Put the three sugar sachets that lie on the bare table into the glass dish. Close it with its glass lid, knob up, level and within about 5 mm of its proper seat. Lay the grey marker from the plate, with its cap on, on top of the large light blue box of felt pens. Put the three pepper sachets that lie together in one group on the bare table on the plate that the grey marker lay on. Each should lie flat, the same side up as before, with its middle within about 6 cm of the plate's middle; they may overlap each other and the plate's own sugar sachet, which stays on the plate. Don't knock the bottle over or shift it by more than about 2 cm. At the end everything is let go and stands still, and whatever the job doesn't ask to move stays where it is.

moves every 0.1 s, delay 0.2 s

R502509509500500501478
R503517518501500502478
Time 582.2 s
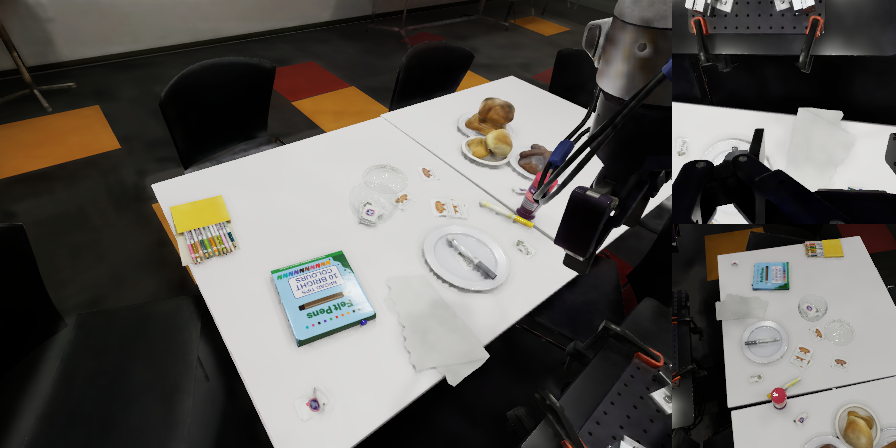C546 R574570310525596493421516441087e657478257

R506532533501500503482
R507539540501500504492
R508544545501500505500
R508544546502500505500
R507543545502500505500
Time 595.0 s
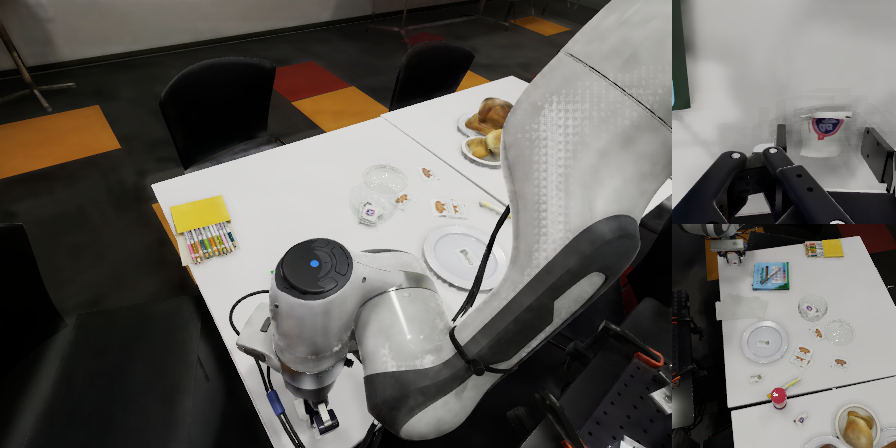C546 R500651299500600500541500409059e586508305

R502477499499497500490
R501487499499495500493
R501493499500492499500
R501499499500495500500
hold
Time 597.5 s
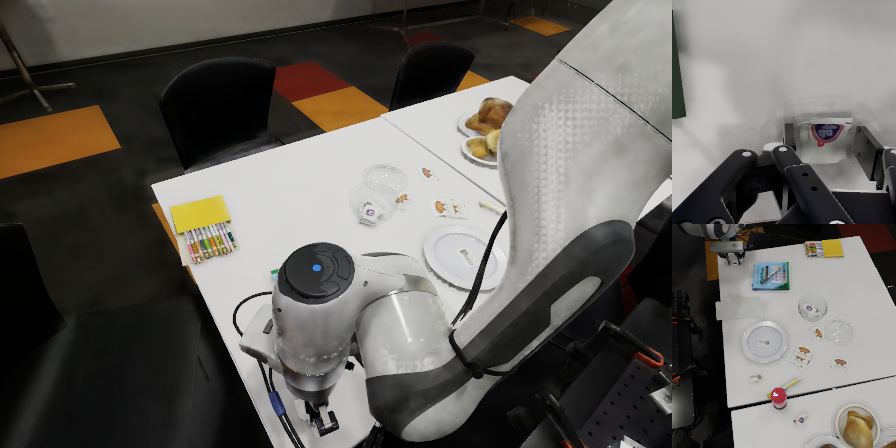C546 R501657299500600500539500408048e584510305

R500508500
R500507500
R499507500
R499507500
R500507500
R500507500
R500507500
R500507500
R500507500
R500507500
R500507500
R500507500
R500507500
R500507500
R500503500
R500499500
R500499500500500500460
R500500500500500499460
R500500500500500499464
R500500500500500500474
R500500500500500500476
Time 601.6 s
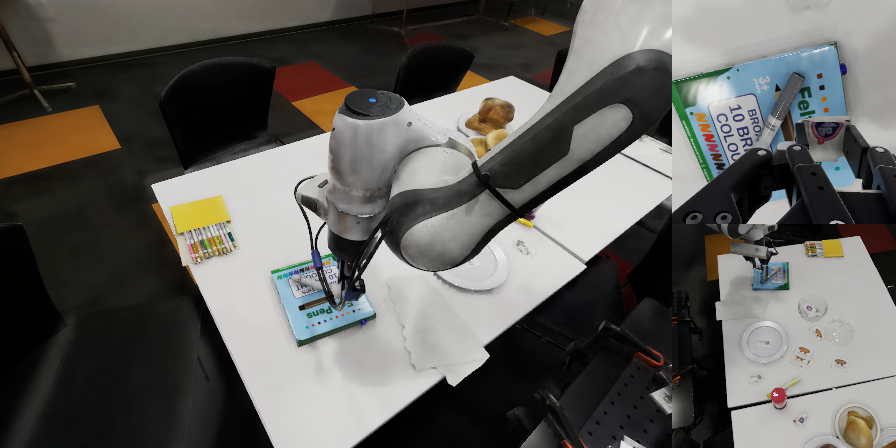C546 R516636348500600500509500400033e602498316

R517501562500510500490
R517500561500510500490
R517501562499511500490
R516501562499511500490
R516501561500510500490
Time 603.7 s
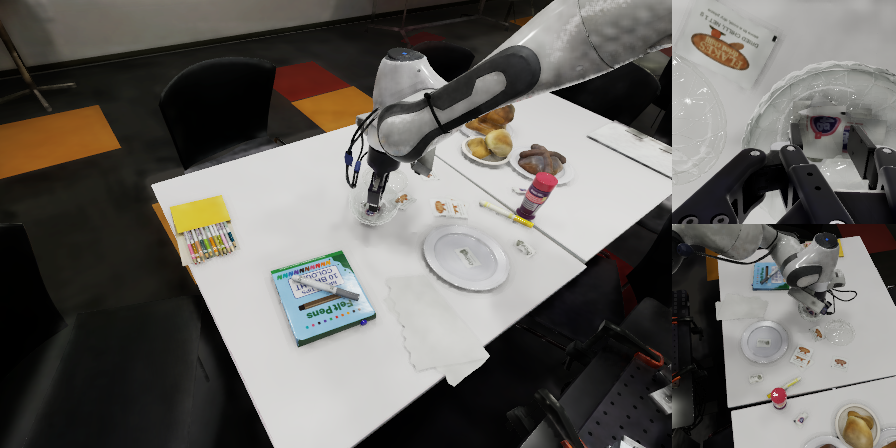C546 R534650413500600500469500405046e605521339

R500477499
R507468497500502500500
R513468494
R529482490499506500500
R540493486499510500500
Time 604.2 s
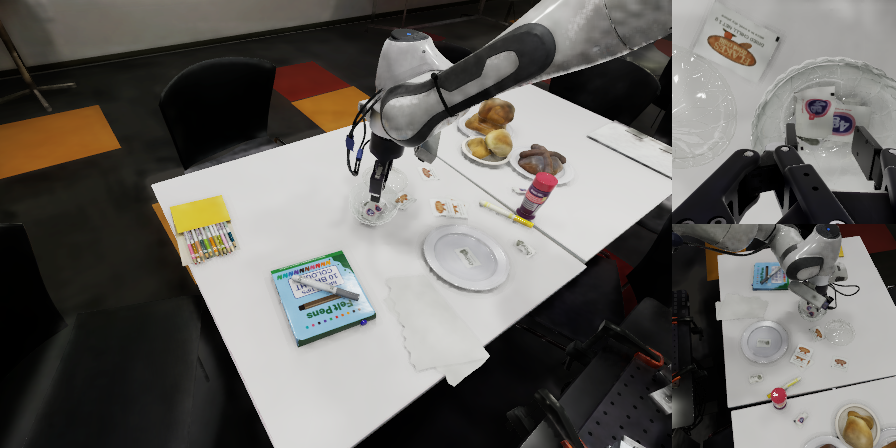C546 R536639412500600501467501406046e608514337

R555501483500513501500
R561500480501514501500
R566498478500515501500
R564498478500515500500
R563499479500515500500
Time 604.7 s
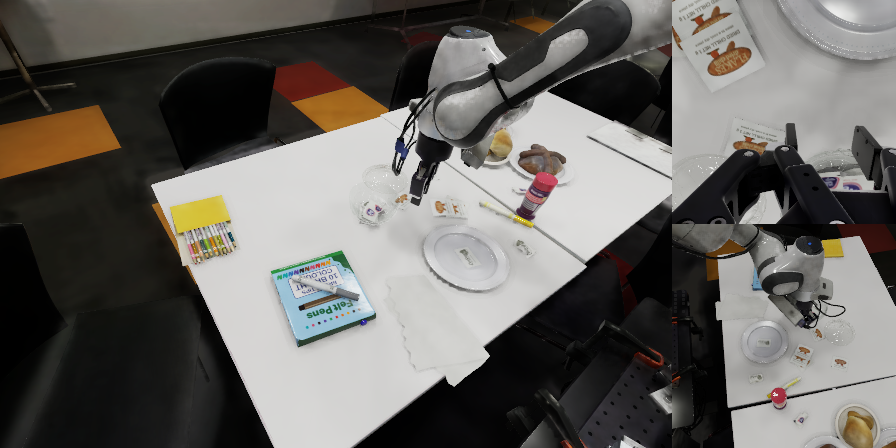C546 R565637405501600500446500416046e619500330

R563499479501515500500
R564499479501515501500
R564499479501515501500
R559499481500513501500
R553499482500512500500
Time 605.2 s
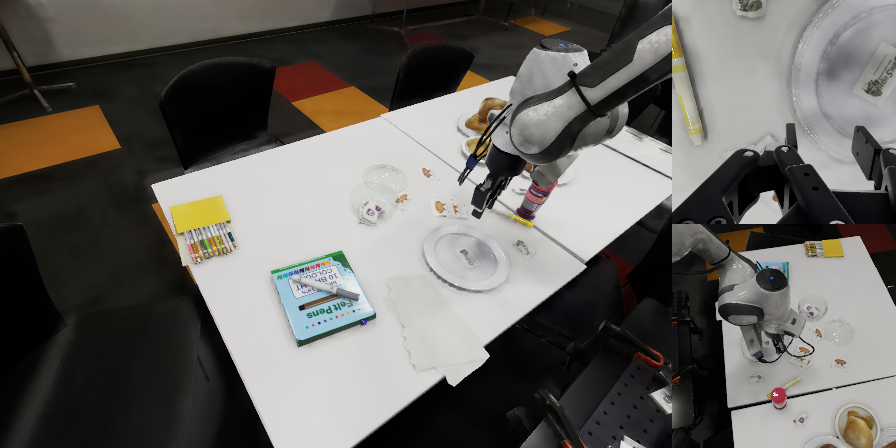C546 R599637395501600500424500435046e630489322

R542500486500510500500
R534501488500509500500
R520506493500505501500
R512510495
R504508498
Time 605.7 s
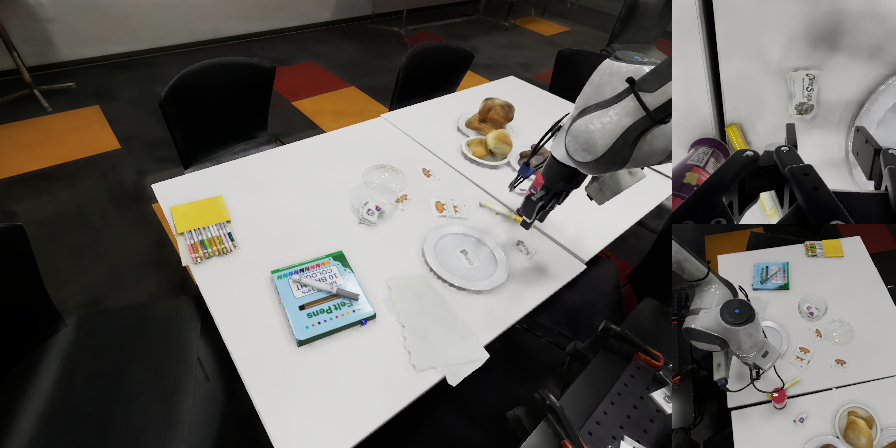C546 R620638389501600499414500449046e637485317

R500503499
hold
hold
hold
hold
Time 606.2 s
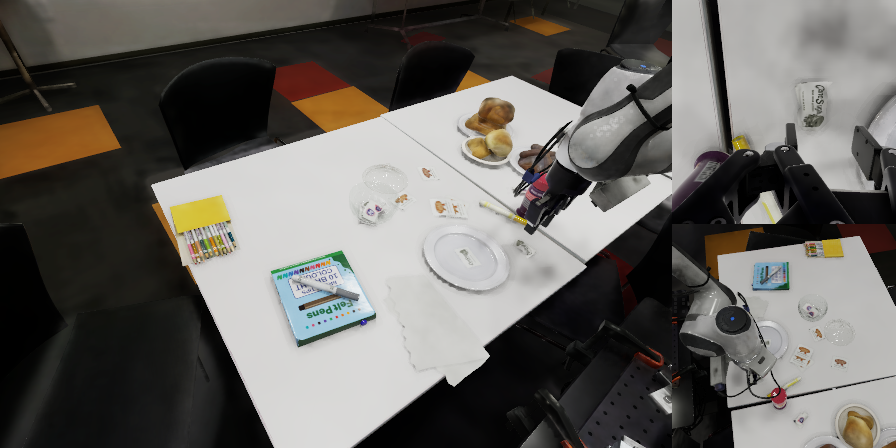C546 R621640389500600500414500449046e637487321

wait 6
R502520500500498500500
R503540499500496500500
R502543501
R500528504
R499509504
R500508501
R500509500
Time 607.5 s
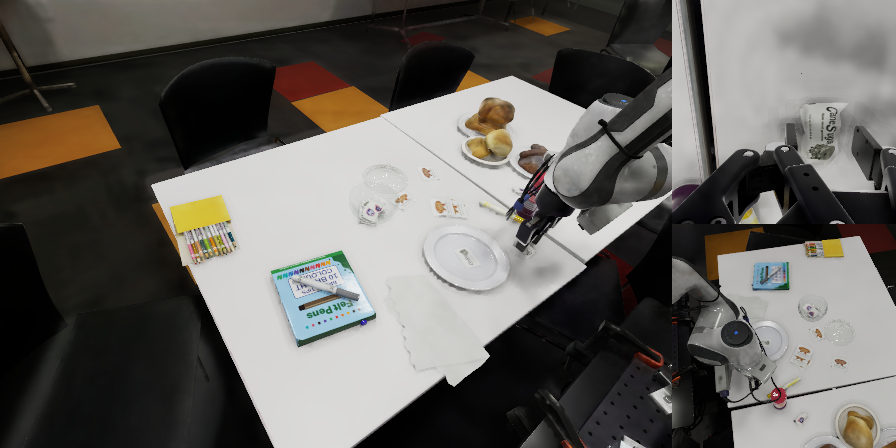C546 R621653389500600500416500446046e636493330

R500507502
R500504502
R500504502
R500504501
R500503501
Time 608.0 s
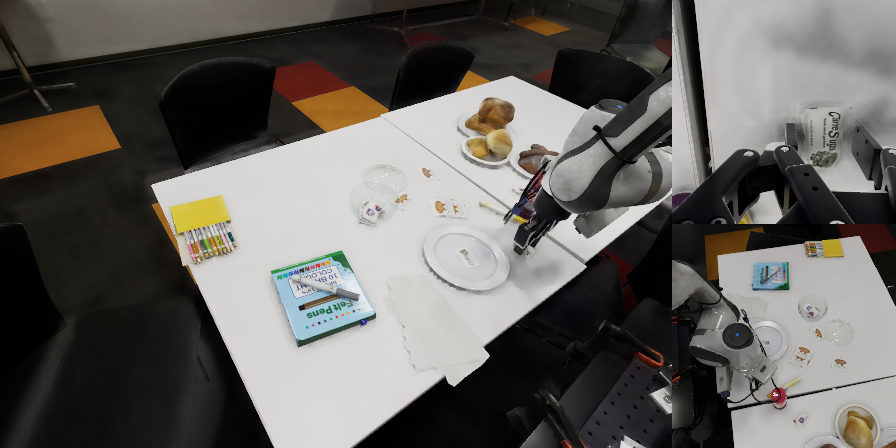C546 R621656388500600499416499446046e635495331

R500503501
R500503501
R500503501
R500503501
R500503501
R501503500
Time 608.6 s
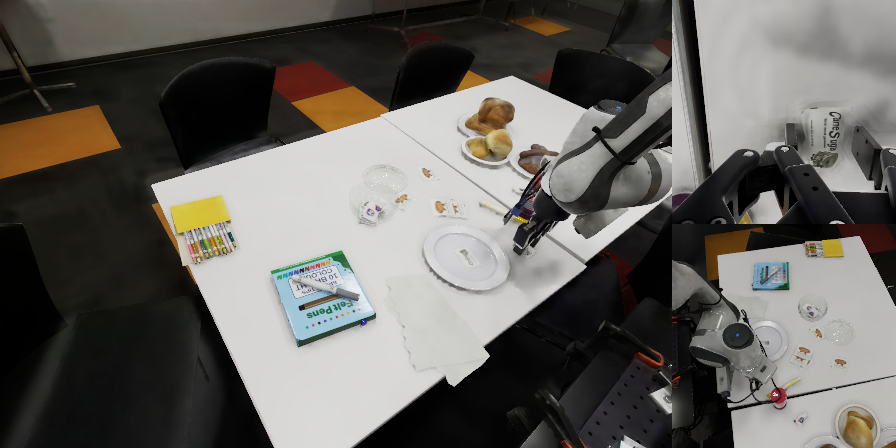C546 R621656388500600500416500446046e635495332

R501503500
R501503500
R500503500
R500503500
R501503500
R501503500
R501503500
R501500500
R501498500
R501499500500500499463
R501500500500500499463
R500500500500500500466
R501500500500500500477
R500500500500500500482
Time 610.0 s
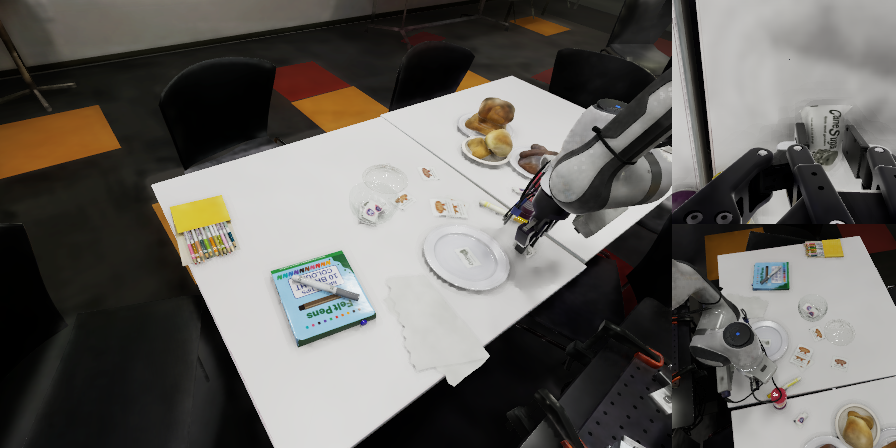C546 R621656389500600500416500446027e635495331

R500500500500500500483
R499500500500500500483
hold
R500501500
R501502500
hold
R501501500
hold
hold
R501500500
R501498500
R501498500
R501498500
R501498500
R501498500
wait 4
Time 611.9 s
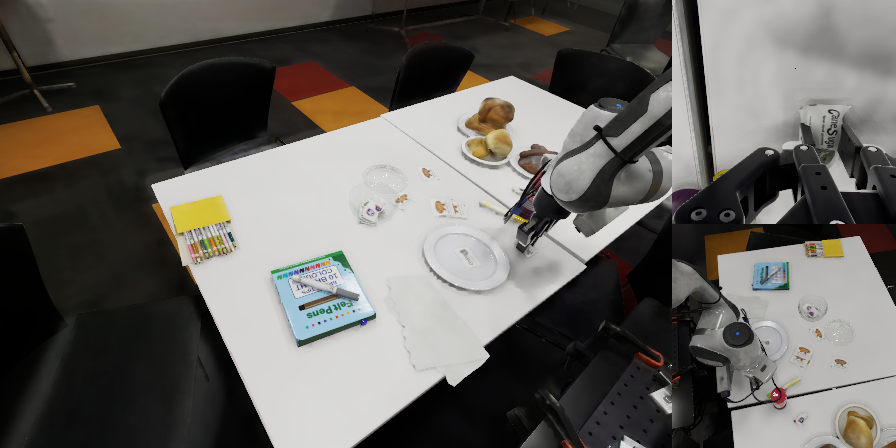C546 R621655389500600500416500446026e635493329

R500488500
R500477500
R500463499
R499459499
R489467501500501500490
R479476504499503500490
R462492508499505500490
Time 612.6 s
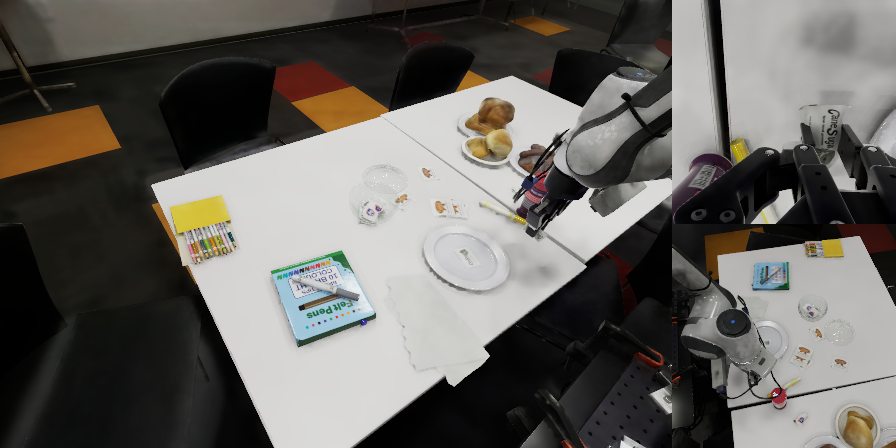C546 R620638389500600500416500446026e636487320

R452498512500507500490
R442502514500508500490
R438503515500509500490
R437501518500510500490
R438501517500509500490
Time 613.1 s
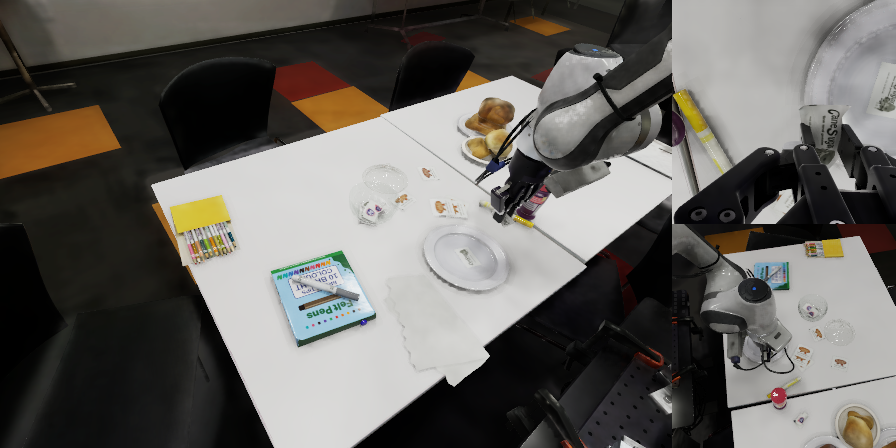C546 R595636394500600500410500457026e629488320

R438502516499509499490
R437501517499509499490
R437502518500509499490
R438502518500509499490
R442502516500509499490
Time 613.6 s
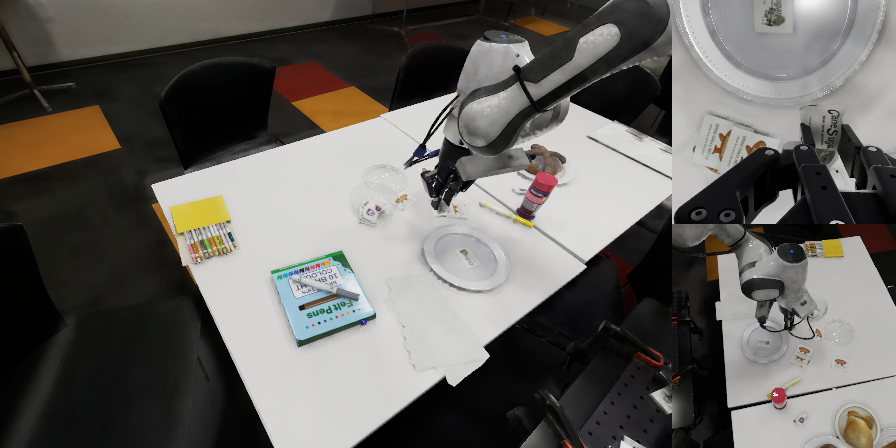C546 R561636401500600500404499473026e615498326

R444501516500508499490
R455504513500507500490
R463507511500506500490
R478520508500504500490
R487529505
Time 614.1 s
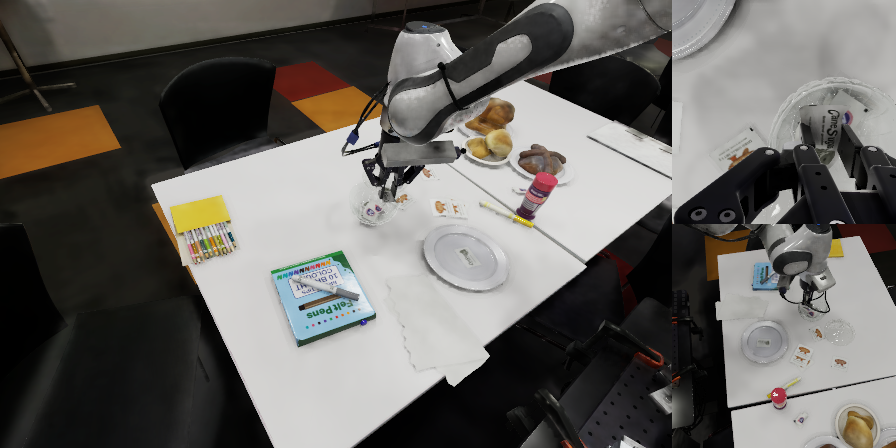C546 R535638407500600500401500487026e603510330

R495529502
R497520502
R499507501
R499503501
R499501501
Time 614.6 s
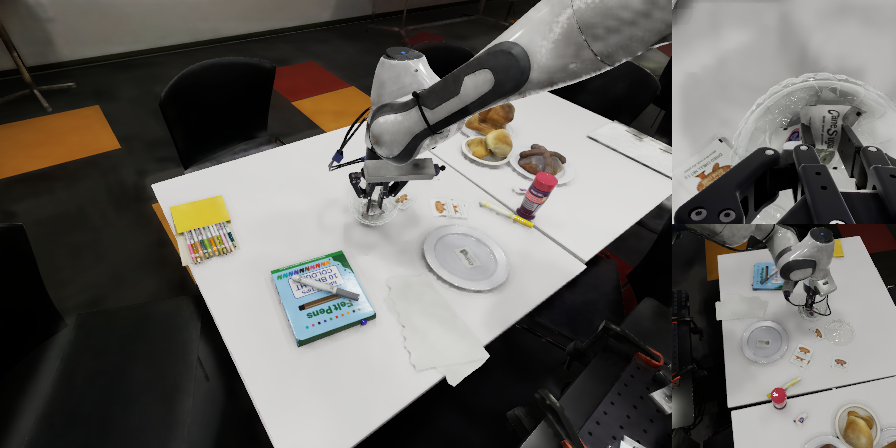C546 R533648408500600499401500488026e599518333

R498501500
R498501500
hold
hold
hold
hold
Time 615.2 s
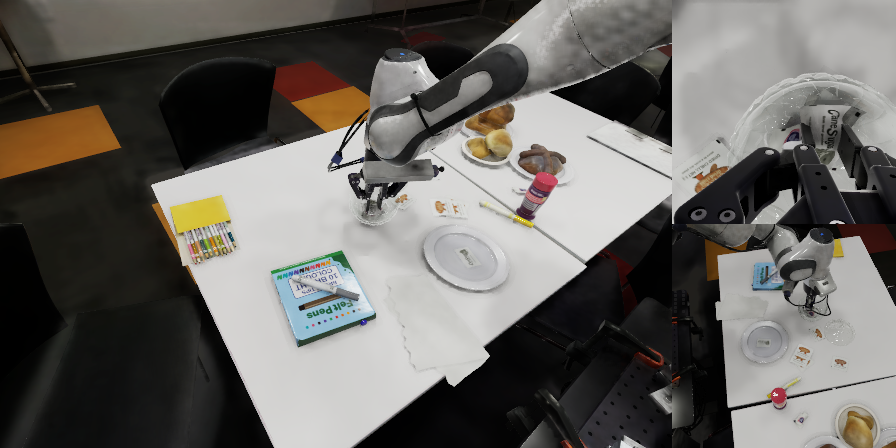C546 R532648408500600500401500488025e599519333

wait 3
R500500500500500500514
R500500500500500500513
R500499500500500500513
R500499500500500500505
R500488500
R501477500
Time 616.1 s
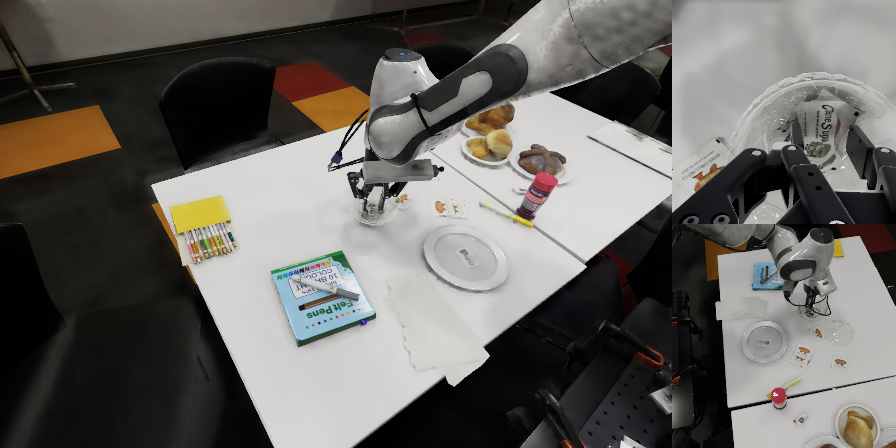C546 R532648408500600500401500488039e599518333

R504465500
R507463499
R520476503500502500527
R532487507500504500527
R550498513500506500524
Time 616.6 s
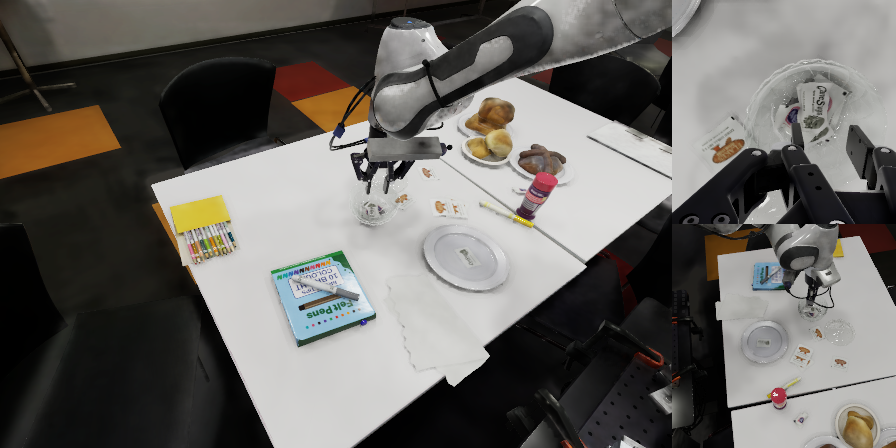C546 R535633410500600500401500489042e603511331

R558499516500506500514
R564499517500507500505
R563500517500507501500
R562500516500507501500
R562500516500507500500
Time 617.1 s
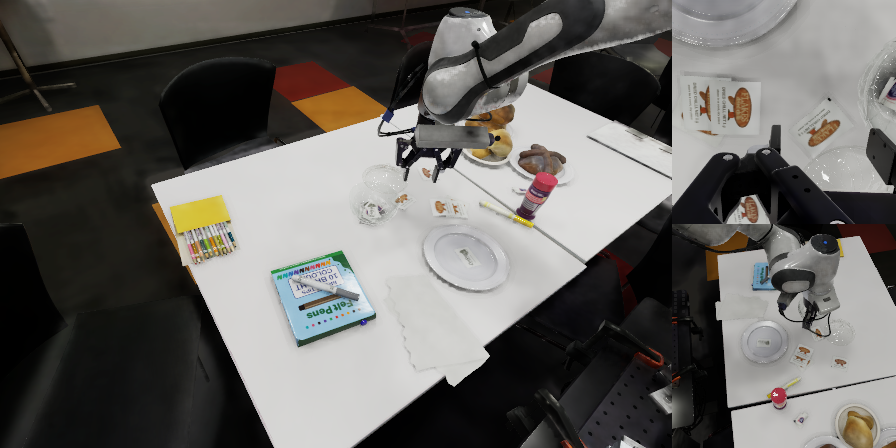C546 R565633419501600500400501502066e613504332

R562499516500507500500
R561499517500507500500
R562499517500507501500
R562499517500507500500
R562500517500507500500
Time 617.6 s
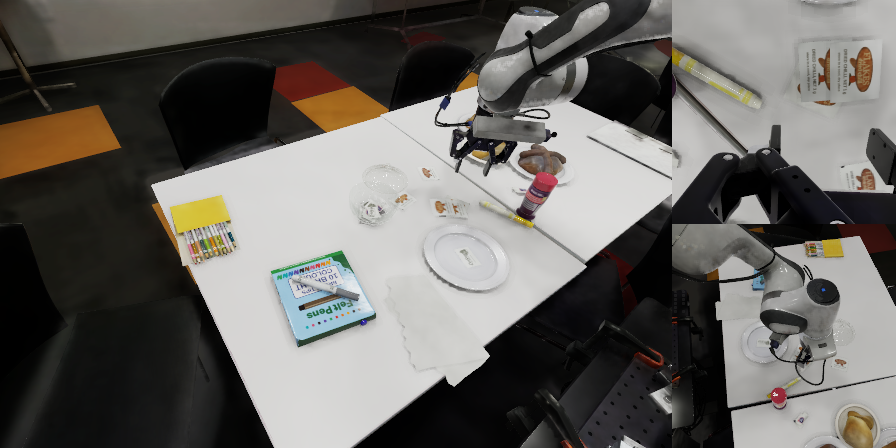C546 R598633429501600500401501516066e624501335

R562500517500507500500
R555500517499506501500
R550500515499506501500
R537506512500505500500
R530512509500503500500
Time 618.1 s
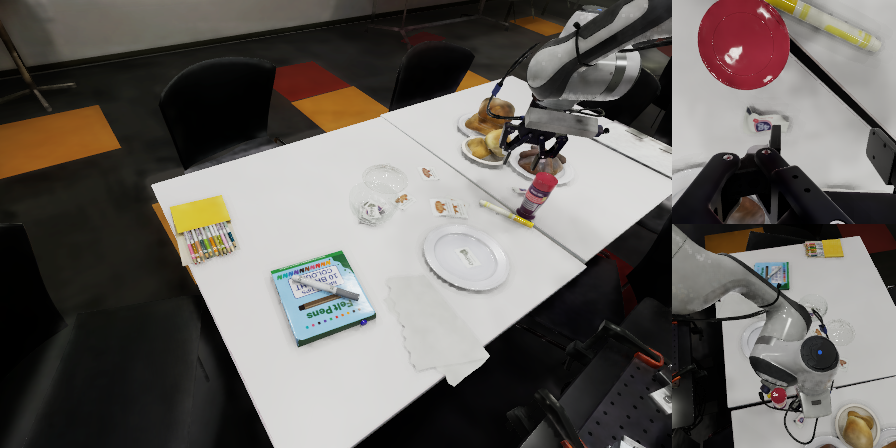C546 R629633438500600500404500529066e634503339

R514517505
R506517503
R499509501
R499503501
R500498500
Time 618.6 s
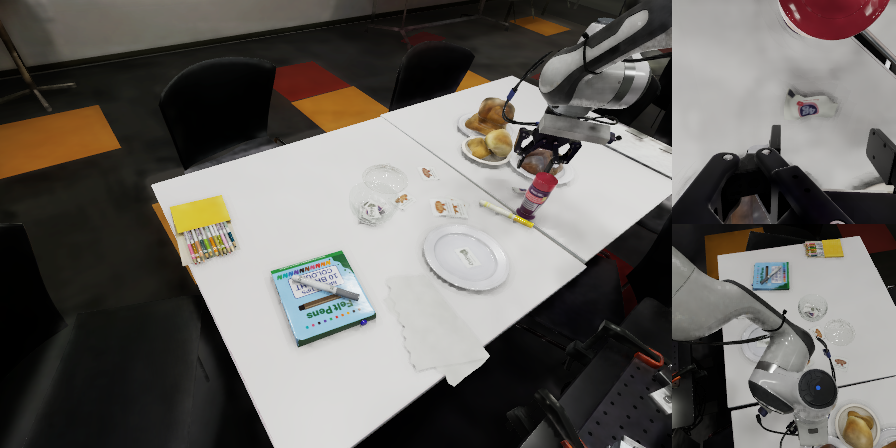C546 R637640441500600500405500532066e637507343

hold
hold
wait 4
R502520500
R505540501
R504544503
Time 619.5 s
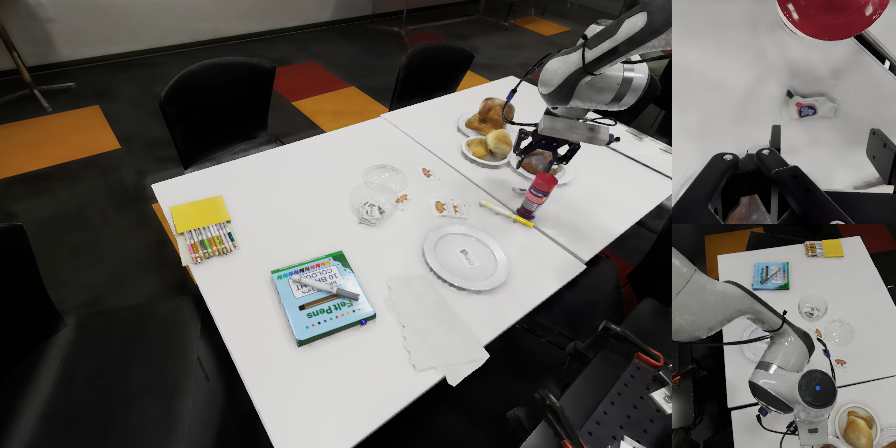C546 R638640440500600499405500532066e637509344

R501531504
R498511503
R499508501
R500508501
R500506502
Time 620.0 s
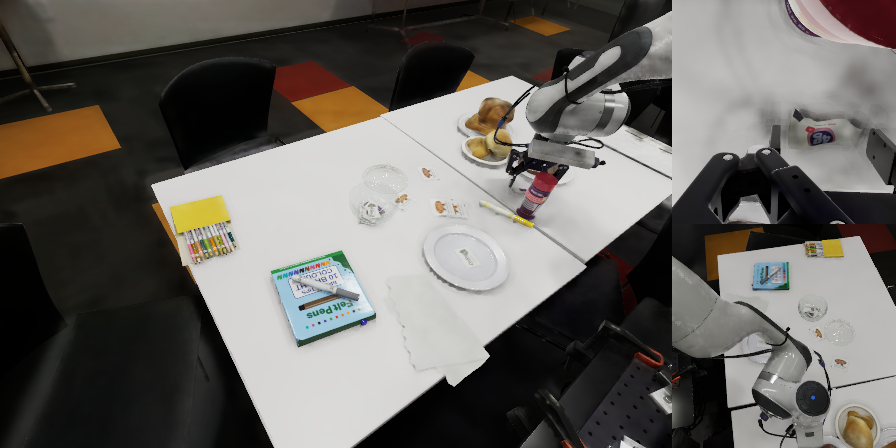C546 R639655440500600499405500532066e637516349

R500503502
R500503502
R499502501500500500460
R500501502500500500460
R500500502500500500460
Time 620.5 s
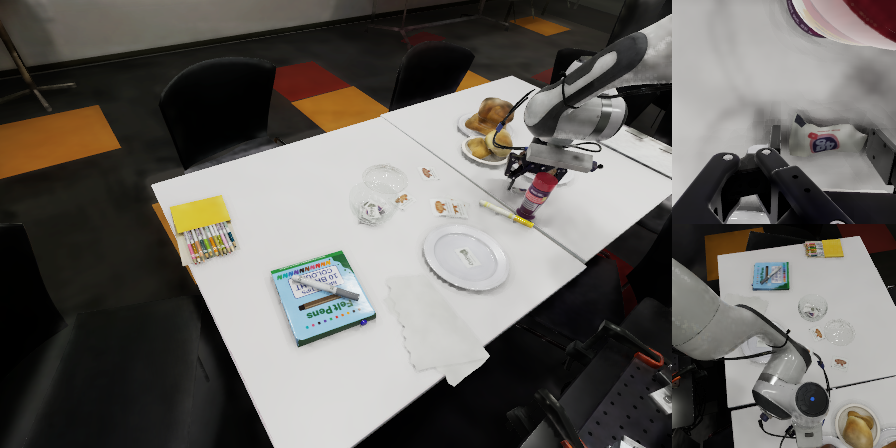C546 R639657441500600499405500532062e637517349

R501501500500500500460
R501500500500500500462
R501499500500500500463
R501499500500500499463
hold
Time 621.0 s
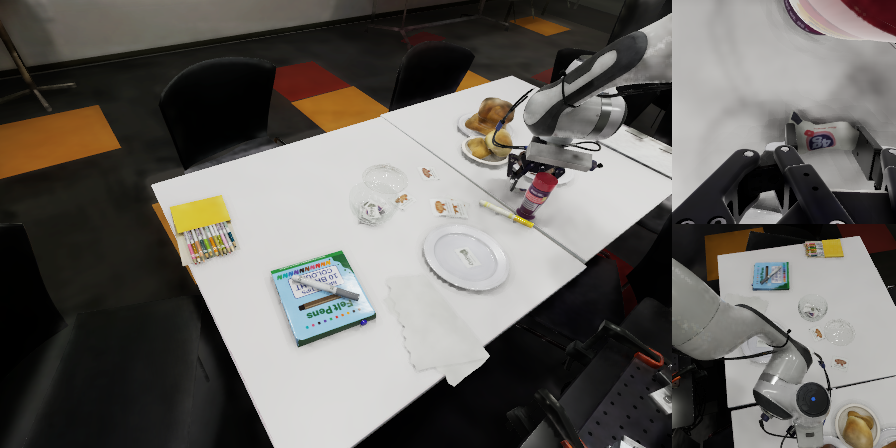C546 R639656441500600500405500532046e637517349

hold
hold
hold
hold
hold
R500488500
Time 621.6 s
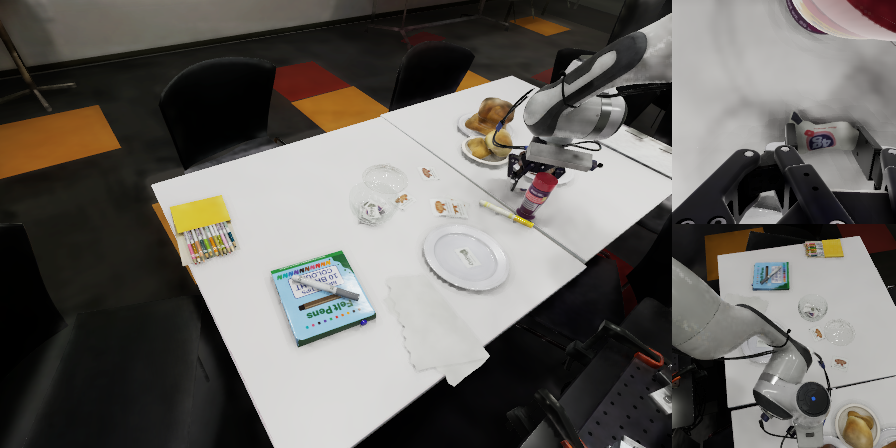C546 R639656441500600500405501532046e637516349

R500477500
R499460498
R498454497
R485459494
R472468491
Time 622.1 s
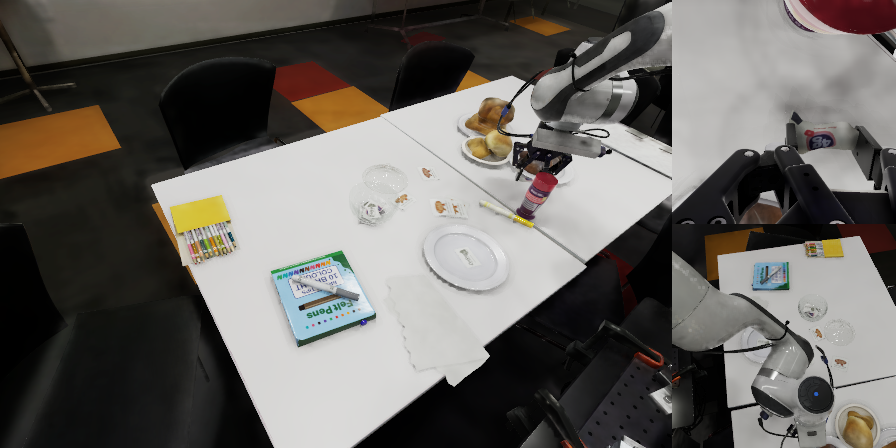C546 R638642441500600500405500532046e636510345

R457486488
R451496486
R445501484
R440500484
R439499483
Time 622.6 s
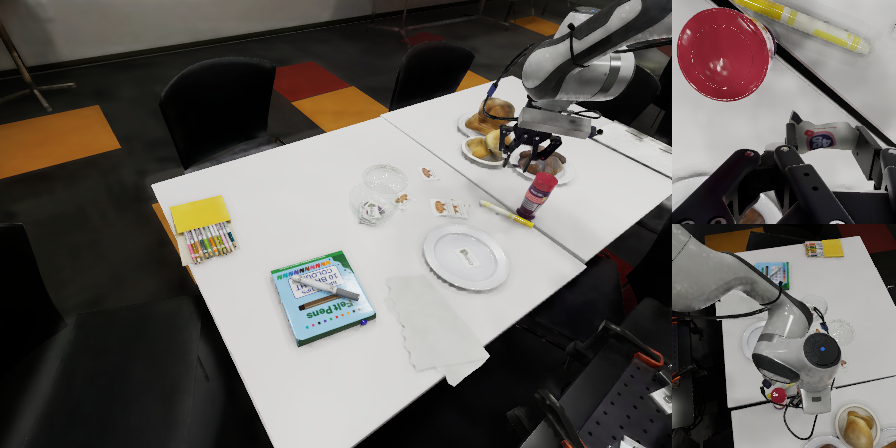C546 R616634435501600499405501532046e629502337

R440500484
R441501485
R440500485
R439501485
R439501485
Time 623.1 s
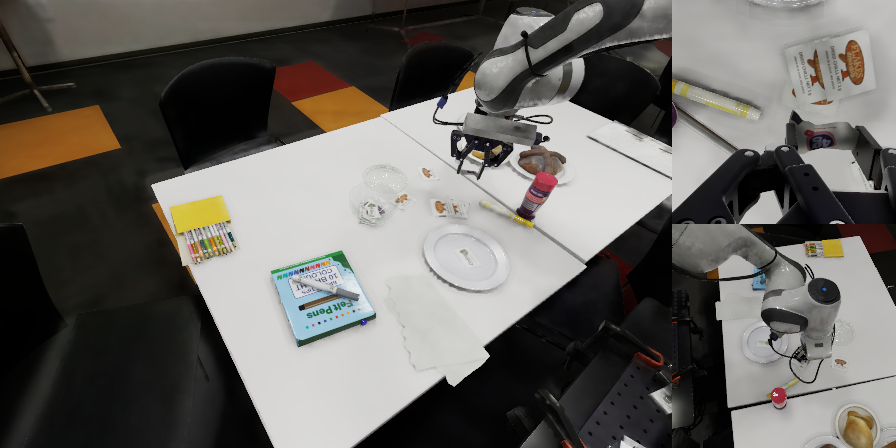C546 R584633425500600500405501532046e618502333

R439501486
R439501486
R441501486
R443501486
R451506489
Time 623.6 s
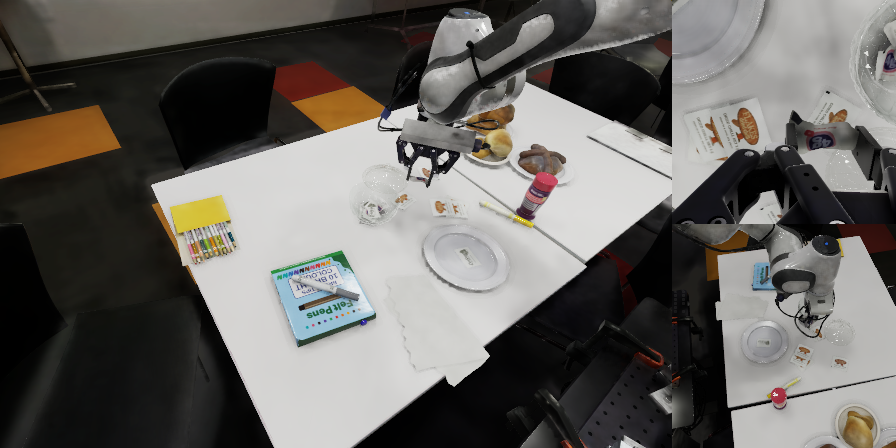C546 R552634416501600500405501532046e607507330

R457512491
R473526495
R483534498
R494530501
R496520502
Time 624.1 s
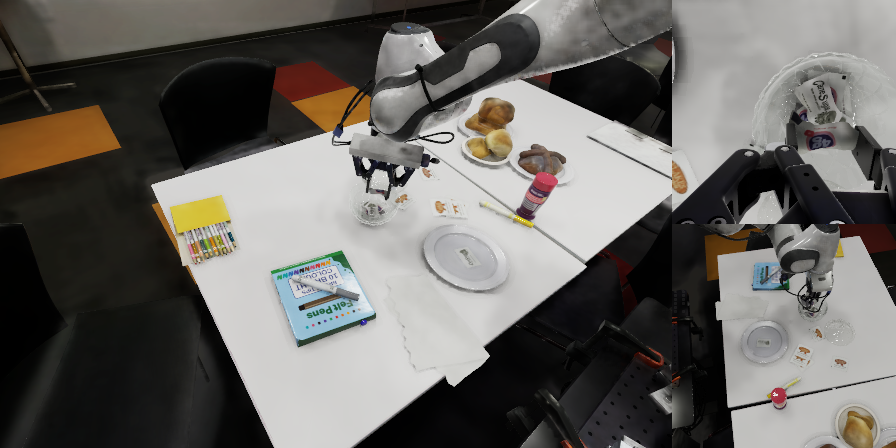C546 R534643410501600499405501532046e598515330

R498506501
R498502501
hold
hold
hold
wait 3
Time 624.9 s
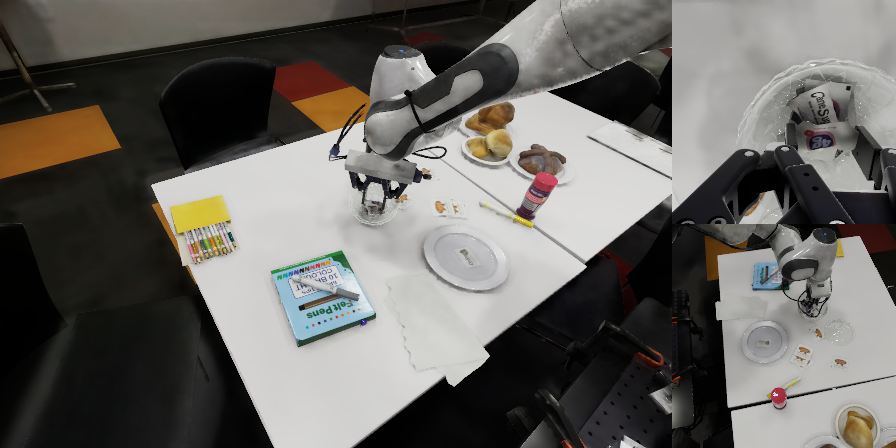C546 R533648411501600500405501532046e596520332

hold
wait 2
R500499500500500501514
R500499500500500501513
R501499499500500500513
R501498499500500500507
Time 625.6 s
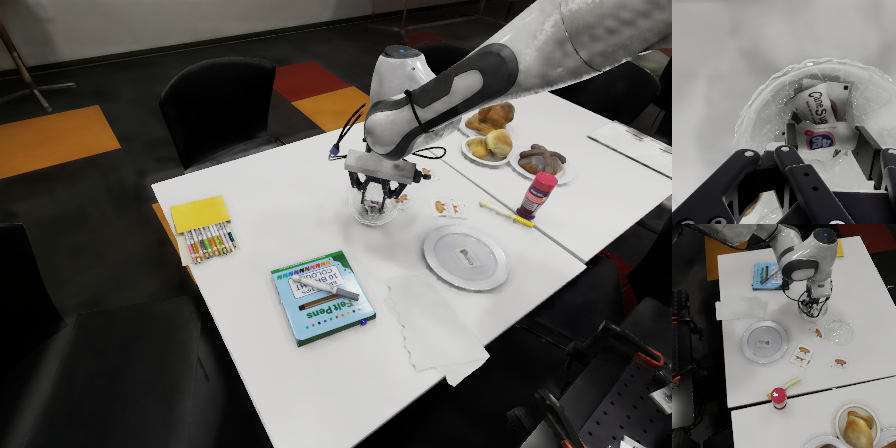C546 R533648411500600500405500532052e597520332

R501486501
R502476504
R508466521500500499477
R513466536500500499477
R518480553500500500480
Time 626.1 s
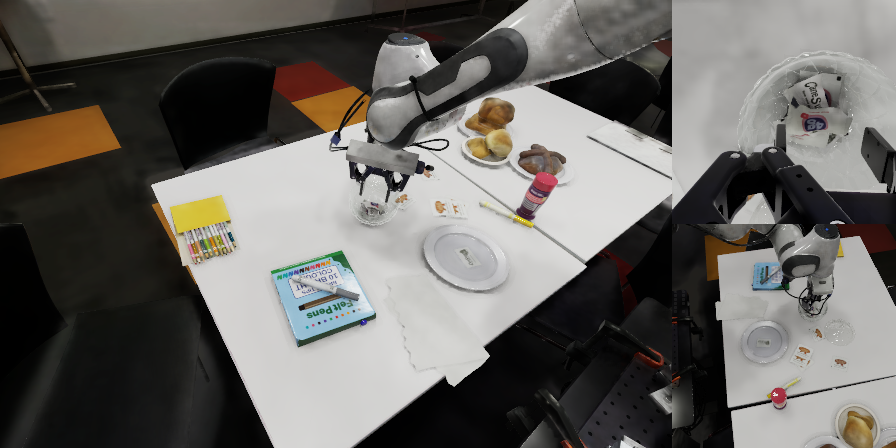C546 R533639414500600500405500532056e599519333

R518494558499500500491
R515504554
R512502549
R507498534
R505499524
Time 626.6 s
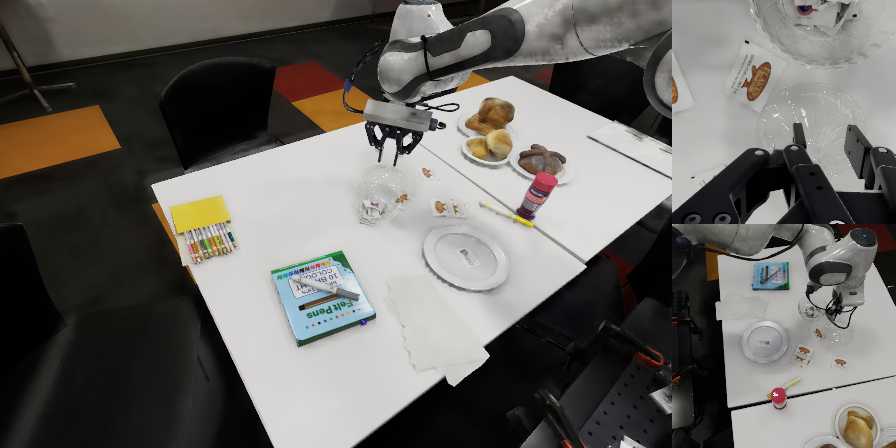C546 R543634441500600500405500532036e602530342

R500501510
R499500503
hold
hold
hold
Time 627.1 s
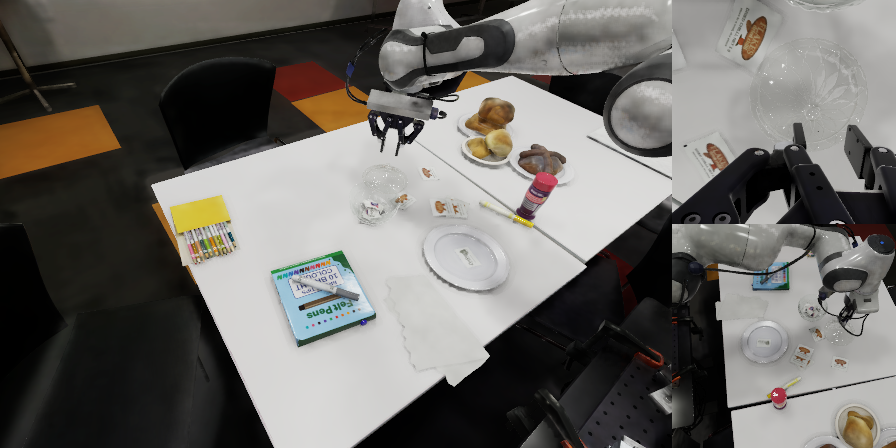C546 R544634447500600499405500532036e603541346

hold
R500510498
R501521496
R501526497
R500523500
R499513501
R499509501
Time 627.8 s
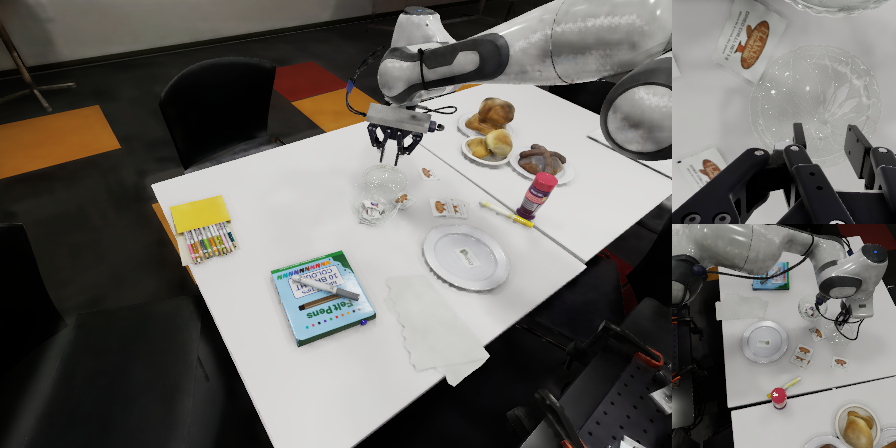C546 R545643445501600499405501532036e603542346

R499505501
R499504501
R499502501501499501464
R499502501500499501464
R500501500500500500468
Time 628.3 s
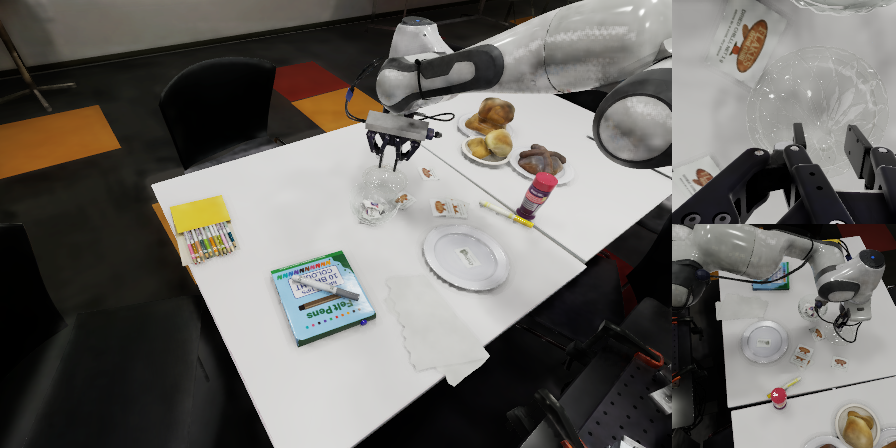C546 R544646446500600500405500532033e603544346

R500499500500500500478
R500503500500500500485
R500503500500500500485
R500503500500500500485
R500503500
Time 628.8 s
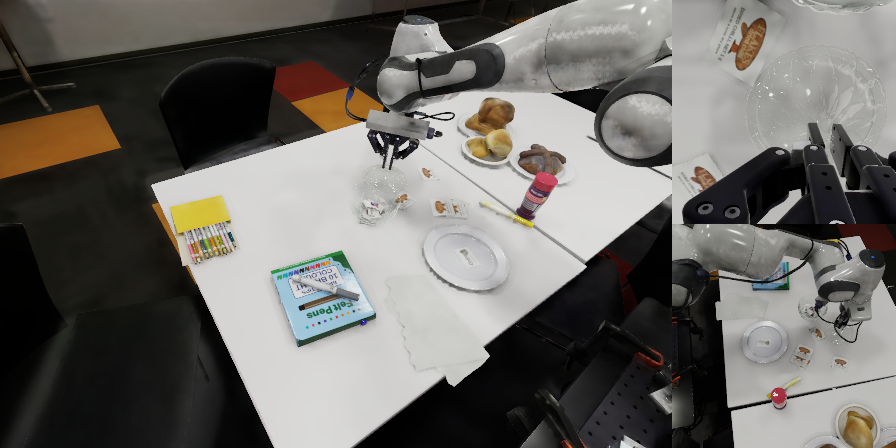C546 R544645446500600500405500531015e603543346

R500503500
R500503500
R500503500
R500503500
R500503500
R500503500
R500503500
R500503500
R500503500
R500493500
R500482500
R500466500
R501456499
R499462491
R496473484
R490486471
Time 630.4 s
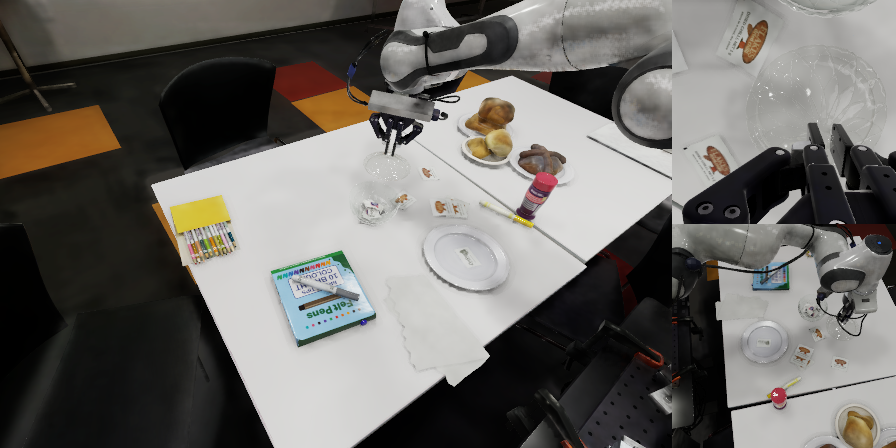C546 R544630445499600500405500531015e603534344

R487493463
R486498453
R484497448
R486495453
R489496462
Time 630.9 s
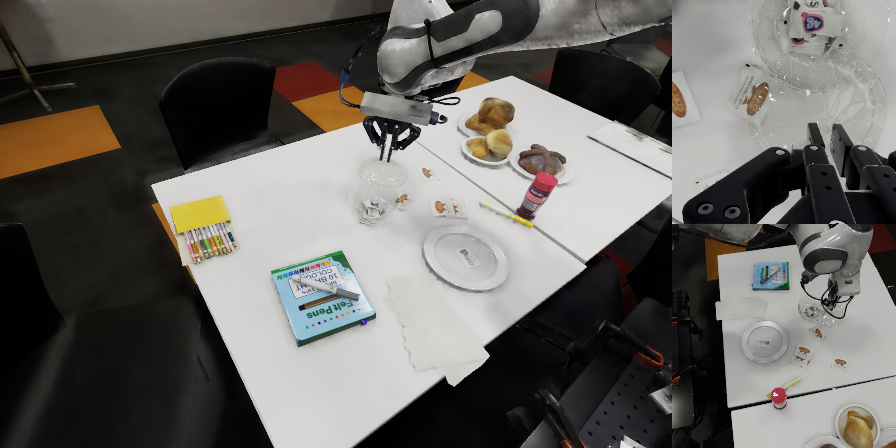C546 R537628424500600499405500531014e602518335

R494498477
R496498484
R498496493
R500496498
R501497502
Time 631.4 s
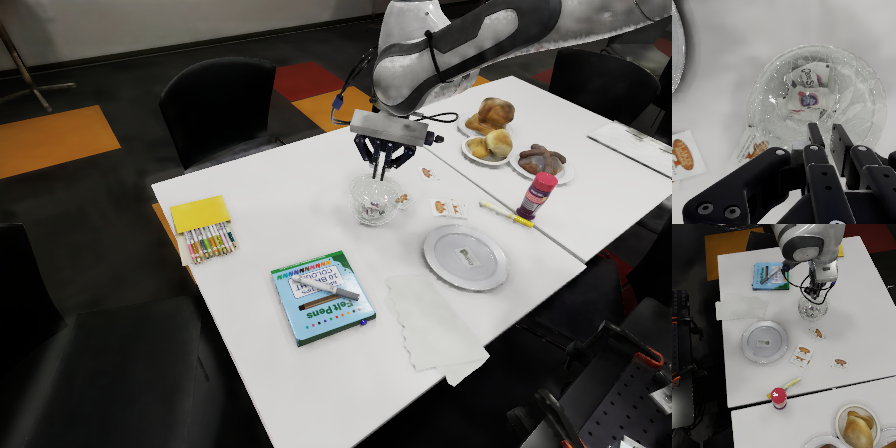C546 R533627411500600499405500531014e601510328

R501497502
R499497501
R499498500
hold
hold
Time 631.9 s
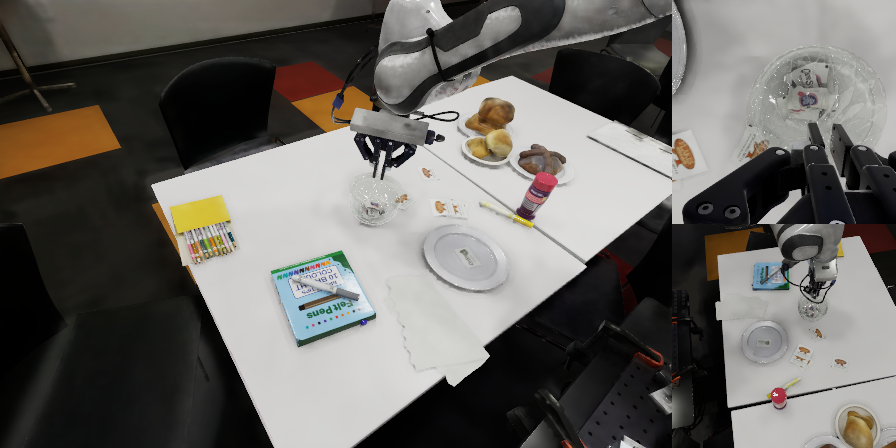C546 R533627412500600500405500531014e601509328

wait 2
R500505500
R500511500
R500513501
R499511501
R499505501
R500504501
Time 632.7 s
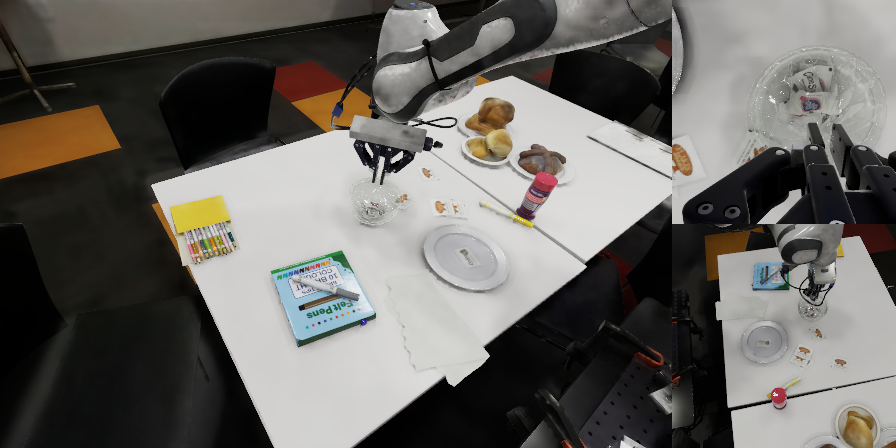C546 R533631411500600500405500531014e601511329

R499504501
R499504501
R499503500
R500503500
R500501500
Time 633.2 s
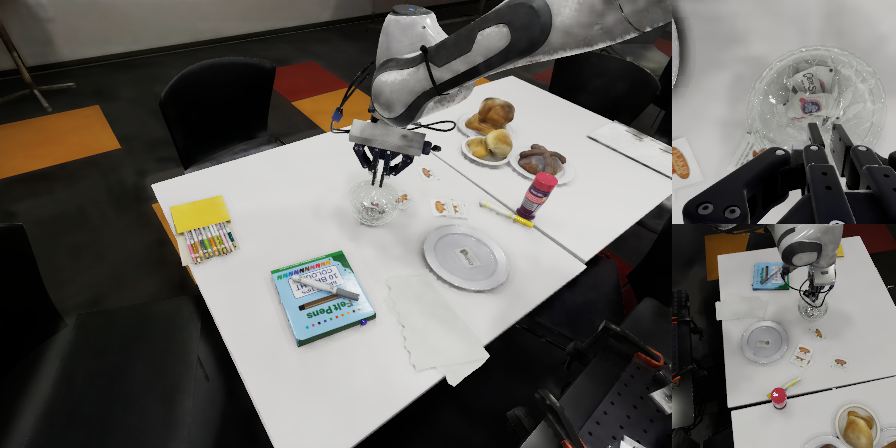C546 R533632412500600500405500531014e600512329

R500500500
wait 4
R500499500500500500520
R500499500500500500520
R500499500500500500520
R500499499500500500510
R508502501500507500540
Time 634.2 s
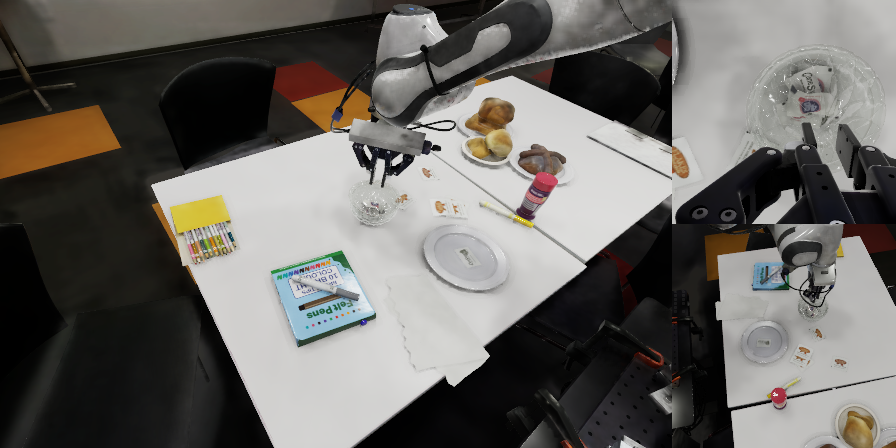C546 R533632412500600500405500531033e601511329

R516503503500514500539
R530505506500523500540
R537505507500531500532
R542505508500534500523
R542505508500535500513
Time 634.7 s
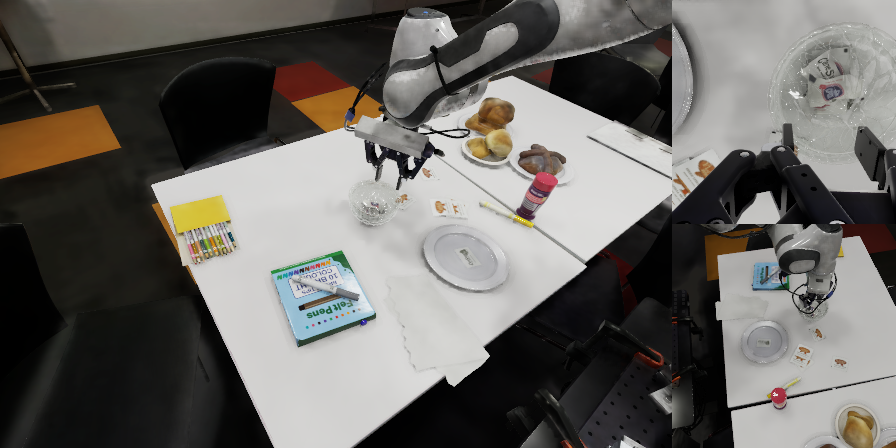C546 R544634414500600499421500561060e602509329

R542505507501535500500
R541505507501535500500
R535505505500534500500
R529505506500532500500
R523505505500524499500
